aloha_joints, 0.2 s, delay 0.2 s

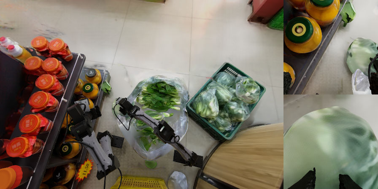R joints 64 150 123 -26 0 -1, 280 277 118, 26 54 -80, 90 -43 0, 21. L joints 43 48 72 -78 8 10, 147 410 389, 51 30 -81, 51 -86 0, 93. Camera 19 46 1213, 34 8 -94, 22 -98 -1
[0.759, 0.832, 1.248, -1.368, 0.142, 0.177, 0.99, 1.115, 2.616, 2.145, -0.447, -0.006, -0.010, 0.23]

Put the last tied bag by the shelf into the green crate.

[0.759, 0.832, 1.248, -1.368, 0.142, 0.177, 1.00, 1.089, 2.556, 2.325, -0.725, -0.004, -0.011, 0.17]
